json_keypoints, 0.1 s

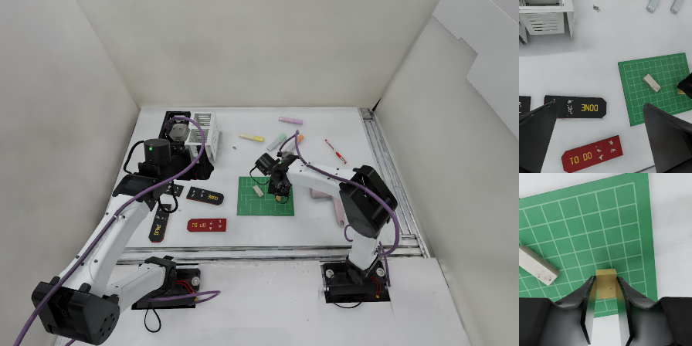R 294 -77 44, 40 -12 -91, -25 -97 2, 19. L 311 195 218, 75 -34 -56, -25 -94 24, 88. Camera -110 19 852, 52 -3 -85, -4 -100 0
{"right": {"points": [246.6, -62.8, 152.8, 299.3, -58.2, 43.3, 289.3, -96.4, 44.0]}, "left": {"points": [220.9, 235.6, 285.6, 298.0, 143.9, 231.2, 324.7, 245.7, 205.3]}}

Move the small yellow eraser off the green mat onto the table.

{"right": {"points": [275.4, -73.3, 182.1, 326.4, -71.3, 72.7, 321.0, -97.9, 73.0]}, "left": {"points": [220.9, 235.6, 285.7, 298.1, 143.8, 231.3, 324.8, 245.6, 205.5]}}
